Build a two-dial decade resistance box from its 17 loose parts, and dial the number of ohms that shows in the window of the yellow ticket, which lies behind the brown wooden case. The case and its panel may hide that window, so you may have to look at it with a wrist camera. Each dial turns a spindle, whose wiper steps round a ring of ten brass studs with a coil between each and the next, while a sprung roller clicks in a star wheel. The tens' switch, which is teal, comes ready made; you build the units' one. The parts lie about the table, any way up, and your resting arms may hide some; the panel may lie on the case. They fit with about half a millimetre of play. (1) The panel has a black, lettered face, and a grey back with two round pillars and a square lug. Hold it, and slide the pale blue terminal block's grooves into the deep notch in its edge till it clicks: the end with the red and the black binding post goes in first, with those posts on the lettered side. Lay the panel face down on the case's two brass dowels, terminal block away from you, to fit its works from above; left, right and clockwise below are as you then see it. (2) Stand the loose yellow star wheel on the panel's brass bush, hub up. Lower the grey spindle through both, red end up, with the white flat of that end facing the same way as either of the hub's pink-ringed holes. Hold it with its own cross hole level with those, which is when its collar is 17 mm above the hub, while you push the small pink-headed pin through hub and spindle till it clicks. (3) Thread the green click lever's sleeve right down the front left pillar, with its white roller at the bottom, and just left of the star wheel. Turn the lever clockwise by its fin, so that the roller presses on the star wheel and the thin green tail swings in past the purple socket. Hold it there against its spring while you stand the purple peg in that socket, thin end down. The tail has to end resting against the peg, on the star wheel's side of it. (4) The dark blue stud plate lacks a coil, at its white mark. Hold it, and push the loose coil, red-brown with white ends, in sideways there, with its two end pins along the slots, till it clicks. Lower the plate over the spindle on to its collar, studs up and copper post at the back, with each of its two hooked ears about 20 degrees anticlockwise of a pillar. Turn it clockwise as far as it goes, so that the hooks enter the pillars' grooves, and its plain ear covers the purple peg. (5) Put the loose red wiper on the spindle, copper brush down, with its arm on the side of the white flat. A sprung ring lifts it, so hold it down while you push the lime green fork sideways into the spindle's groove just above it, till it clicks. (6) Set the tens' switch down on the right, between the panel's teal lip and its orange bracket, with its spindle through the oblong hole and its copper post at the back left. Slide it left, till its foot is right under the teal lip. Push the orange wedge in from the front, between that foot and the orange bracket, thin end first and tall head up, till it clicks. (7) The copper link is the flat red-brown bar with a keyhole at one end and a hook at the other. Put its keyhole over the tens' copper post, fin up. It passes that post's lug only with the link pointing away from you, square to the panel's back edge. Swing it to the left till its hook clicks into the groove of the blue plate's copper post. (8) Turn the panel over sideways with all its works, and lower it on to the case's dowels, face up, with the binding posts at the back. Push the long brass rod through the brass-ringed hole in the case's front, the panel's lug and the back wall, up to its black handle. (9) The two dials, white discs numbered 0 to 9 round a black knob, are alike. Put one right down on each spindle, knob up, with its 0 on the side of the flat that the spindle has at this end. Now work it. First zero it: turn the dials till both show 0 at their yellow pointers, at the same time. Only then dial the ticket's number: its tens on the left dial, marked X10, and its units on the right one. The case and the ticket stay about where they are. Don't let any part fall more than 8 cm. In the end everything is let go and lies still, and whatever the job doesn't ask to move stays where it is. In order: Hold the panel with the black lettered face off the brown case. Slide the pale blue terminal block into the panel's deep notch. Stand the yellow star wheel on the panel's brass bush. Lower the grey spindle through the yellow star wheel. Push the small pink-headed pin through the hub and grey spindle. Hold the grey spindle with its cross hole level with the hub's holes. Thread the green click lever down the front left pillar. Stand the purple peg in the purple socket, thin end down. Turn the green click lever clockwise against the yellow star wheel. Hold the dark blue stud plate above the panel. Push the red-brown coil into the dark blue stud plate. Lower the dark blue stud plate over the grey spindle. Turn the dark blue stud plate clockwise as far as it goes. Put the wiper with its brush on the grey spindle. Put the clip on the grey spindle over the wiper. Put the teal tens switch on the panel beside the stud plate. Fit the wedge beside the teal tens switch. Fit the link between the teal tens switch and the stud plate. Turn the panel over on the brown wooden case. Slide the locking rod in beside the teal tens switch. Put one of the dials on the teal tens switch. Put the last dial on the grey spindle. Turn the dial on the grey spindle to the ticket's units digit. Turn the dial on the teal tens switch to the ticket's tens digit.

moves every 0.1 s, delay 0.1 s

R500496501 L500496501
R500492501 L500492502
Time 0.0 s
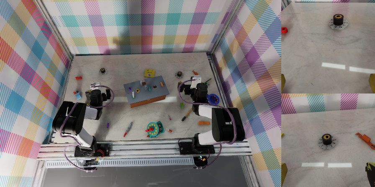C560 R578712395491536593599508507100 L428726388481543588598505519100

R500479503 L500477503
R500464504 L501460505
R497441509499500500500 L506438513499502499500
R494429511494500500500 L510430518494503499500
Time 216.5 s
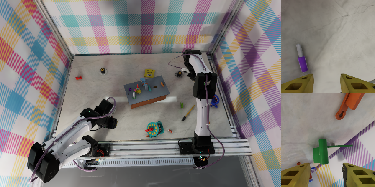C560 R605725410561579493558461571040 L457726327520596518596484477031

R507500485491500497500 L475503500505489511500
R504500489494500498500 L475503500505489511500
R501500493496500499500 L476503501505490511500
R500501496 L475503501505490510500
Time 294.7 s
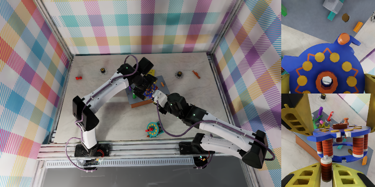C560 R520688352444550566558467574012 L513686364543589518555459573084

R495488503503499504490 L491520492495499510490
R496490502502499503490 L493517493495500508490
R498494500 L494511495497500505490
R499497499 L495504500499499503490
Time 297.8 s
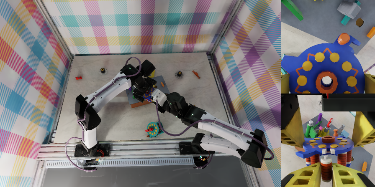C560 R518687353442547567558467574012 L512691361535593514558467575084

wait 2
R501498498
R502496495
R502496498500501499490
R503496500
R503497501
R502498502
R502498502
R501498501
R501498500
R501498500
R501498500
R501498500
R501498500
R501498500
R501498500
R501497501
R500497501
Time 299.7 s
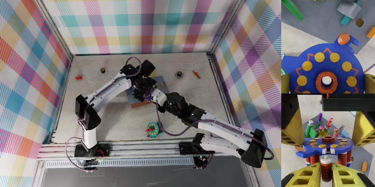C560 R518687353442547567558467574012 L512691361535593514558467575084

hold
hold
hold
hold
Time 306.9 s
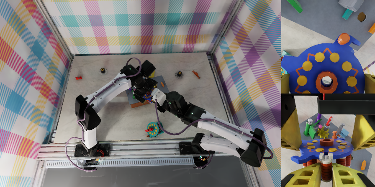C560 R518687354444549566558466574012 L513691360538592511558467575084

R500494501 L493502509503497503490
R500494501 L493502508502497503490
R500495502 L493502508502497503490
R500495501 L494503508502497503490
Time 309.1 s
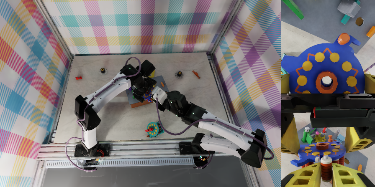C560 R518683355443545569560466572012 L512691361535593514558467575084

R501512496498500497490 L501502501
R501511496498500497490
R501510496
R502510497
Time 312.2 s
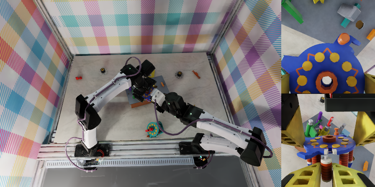C560 R517688354443548567559467574012 L511692362534593514557467575084

L500498499
hold
hold
hold
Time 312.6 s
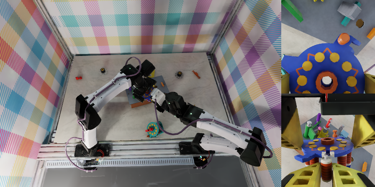C560 R518687354443547568559467573012 L512692362535593514557467575084

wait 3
R500500500
R501500501
R501501502
R500501502
R499502503
R498503504
R498504504
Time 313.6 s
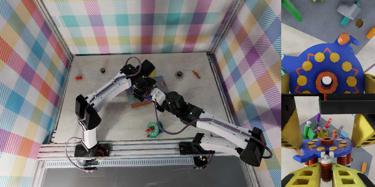C560 R518687355443547567559466573012 L512691362535593514557467575084

R498504504
R498503502
R499503502
R499502501
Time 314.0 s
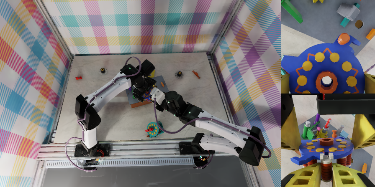C560 R517688356443547568559466573012 L511692362535593514557467575084

R499502501
R500502501
R500502501
R500502500
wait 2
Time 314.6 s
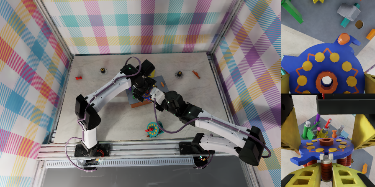C560 R517688356443547567559466573012 L511692362534593514557467575084

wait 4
R500503501 L501499498
R499503502 L502499497499501499490
R498504503 L503498496499501498490
R499505503 L505498495498502497490
R499504503 L506497494498502497490
R499504502 L507497494498502496490
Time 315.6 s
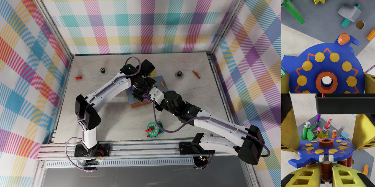C560 R516689357443547567559467574012 L511692362534593514557468576084

R499504502 L507497494498502496490
R500504502 L507497493498502496490
R501504501 L508497493498503496490
R501504501 L508497493498503496490
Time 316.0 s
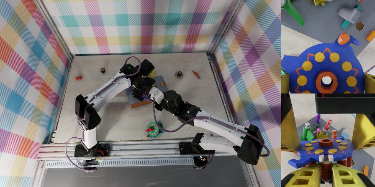C560 R516689357443547567559467573012 L511692362534593514557468576084

R501504501 L508497493498503496490
R501504501 L508497493498503496490
R501504501 L508497493498502497490
R501504500 L507497493498502497490
R500504500 L507497493498502497490
R500504500 L507497493498503497490
R501504500 L507497493498503497490
R501504500 L507497493498502497490
R500504500 L507497493498502497490
R500504500 L507497493498502497490
R501504500 L507497493498502497490
R500502500 L503498497499501498490
R500501500500500500490 L500499501500500500490
R500501500500500500514 L500499500
R500501500500500500507
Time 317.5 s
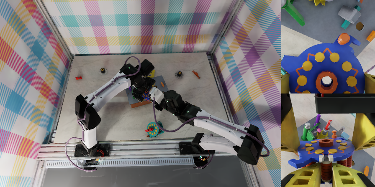C560 R516689357442547567559467574013 L510692362534593514557468576084

R500501500500500500505
R501503500 L502499498
R501503500 L502499499
R501503500 L502499499
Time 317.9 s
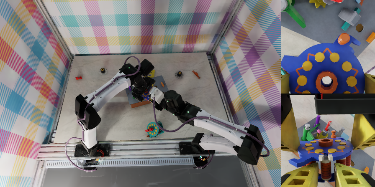C560 R516688357442546567559467574019 L510692363534593514556468576084

R501503499 L502499499
R501503499 L502499499
R501503500 L502499499
R502500496 L502499499
R503498492 L502499499
R507495487 L502494500501502502490
R511492484 L502489502503503505490
R520497489497498493500 L499483506506505511490
R527510495492497486500 L496486510508506516490
R534527503485492479500 L489493516511506522490
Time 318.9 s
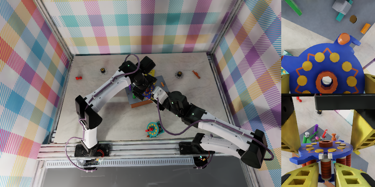C560 R518680356439539569561466572018 L512684362535592515559466574084

R539539506479488475500 L478498517513507526490
R545547504474485476500 L469504517514507528490
R552555501471485477500 L458509514513508531490
R547556494474492479500 L455512506508506529490
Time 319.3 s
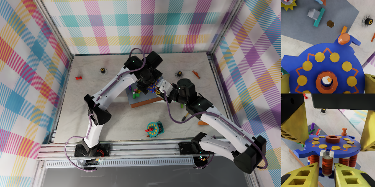C560 R524678362432546557546466582018 L517678369531591528564459565084

R543552491477499481500 L455511504506504528490
R534535485480494492500 L454511517510502528490
R532509488485488505500 L452510534515500529490
R528499492488489508500 L452511540517498528490
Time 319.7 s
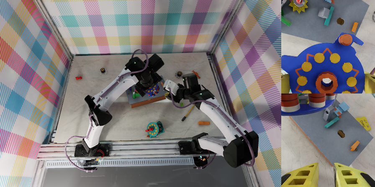C560 R539695365443569544542479588018 L514679363523594524575467557084

R521491491492487516500 L451511545519498531490
R516482488496486523500 L450514548520499534490
R520478492500490526500 L450516549519499536490
R518476493502491527500 L451518549518499536490
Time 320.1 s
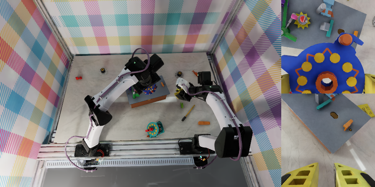C560 R553699368434566536543494590018 L510678367516593532581470549084

R509472492505492525500 L455526545515498537490
R506470492506494523500 L457534541512498538490
R499471492506494518500 L460534537510496535490
R498473492505495516500 L461536533508496533490
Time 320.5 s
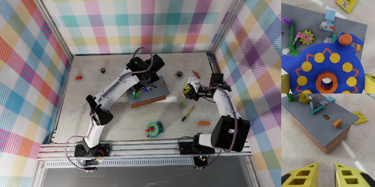C560 R562697369424552538544498590018 L507679371506592539587476543084

R497476493504496514500 L461536531507495531490
R500477494503498514500 L462536530506495530490
R499477494502498513500 L464533530507494527490
R499479494502499512500 L466532530508494525490
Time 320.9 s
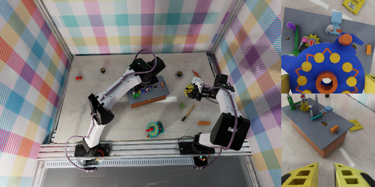C560 R565694369420543541544497590018 L505684371499593538589484542084

R499479494501499512500 L467532530508494524490
R497480493501498510500 L468525531509495522490
R497481493500498510500 L469518532511495521490
R497481494500499511500 L468515531511495521490
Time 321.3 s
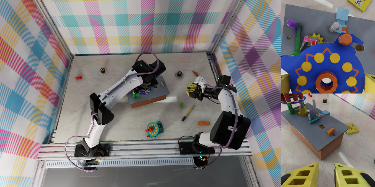C560 R567693370418538543545496589018 L505689371496593536590488543084

R497481494500499510500 L467514530510494521490
R495481494500498509500 L467514529510494521490
R492483494500498508500 L466514529510495521490
R492484493499498508500 L470514526509495520490
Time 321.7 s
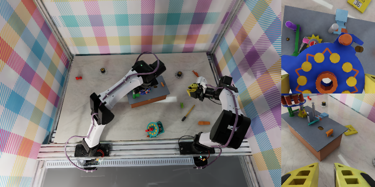C560 R568692370418535544546496589018 L505689372494593537590489543084

R492484493499498507500 L473510525510496518490
R492484494499498507500 L474505525510495516490
R493486494498498506500 L474497523511495515490
R495488495498499504500 L473494522511495514490
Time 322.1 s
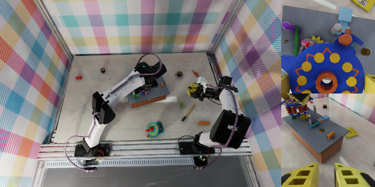C560 R568691369416532543545498589018 L505694373491593536590493542084

R496491496 L473494521511495514490
R497495497 L473494521511495514490
R499497498 L473494521511495514490
R500498499 L473494521511495514490
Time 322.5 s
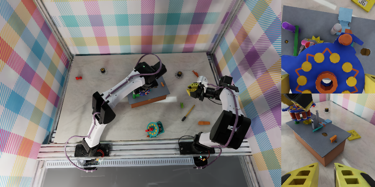C560 R567689368415531543545500589018 L505694373491593536590493542084

L473494521511495514490
L473494521511495514490
L473494521511495514490
L473494521511495514490
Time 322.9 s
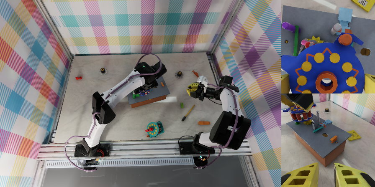C560 R567688368415530543545500589018 L505694373491593536590493542084

L473494521511495514490
R500500500 L500500500500500500490
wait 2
L498498502
L498498502502500502490
L498498502502500502490
L501495499504499502490
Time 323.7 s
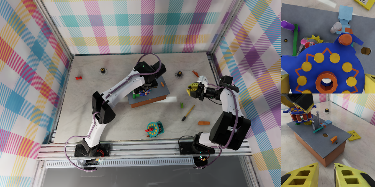C560 R567688368415530543545501589018 L505694373492594534591492542084

L504492497505499502490
L505486496507498501490
L506480495508498501490
L503474496510496499490
L502468496511496497490
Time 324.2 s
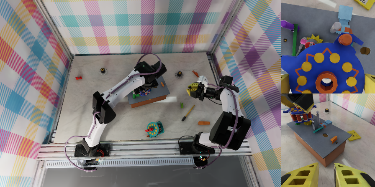C560 R567688368415530543545501589018 L506693373492594534590492542084

L498465498512495497490
L495459500512495496490
L491457503512496496490
L487458505511497497490
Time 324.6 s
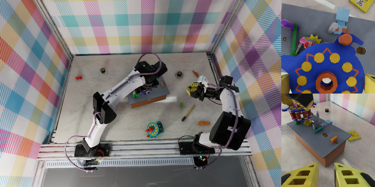C560 R567688368415530543545501589018 L506691373493593536589489544084

L482464506509497499490
L479465508509498500490
L481468506509499500490
L481470505508500501490
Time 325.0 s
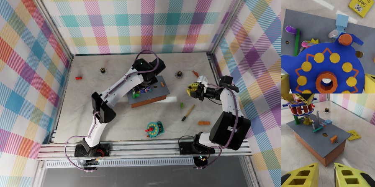C560 R567688368415531543545501589018 L504689375494593536588488545084

L479471506508499502490
L477472508508498502490
L475472509509498503490
L473473510509497504490
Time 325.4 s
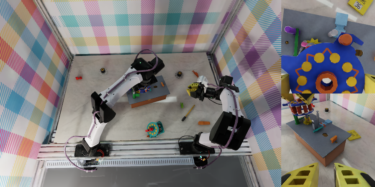C560 R567688368415531543545501589018 L504689375496594534589487544084

L471474512509497505490
L470475512510496506490
L470475512510496507490
L471476512511496507490
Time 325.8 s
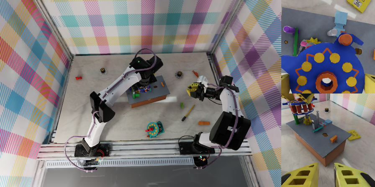C560 R567688368415531543545501589018 L504689375499595532589486543084

L471476512511495508490
L471476512511495508490
L471476512511495508490
L471476512511495508490
L471476512511495508490
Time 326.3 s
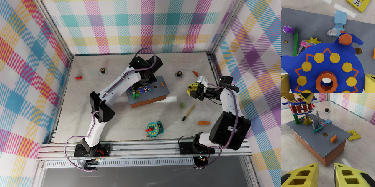C560 R567688368415531543545501589018 L504689375500595532589486543084

L472477511511495508490
L472477511512495509490
L472477511512495509490
L472477511512495509490
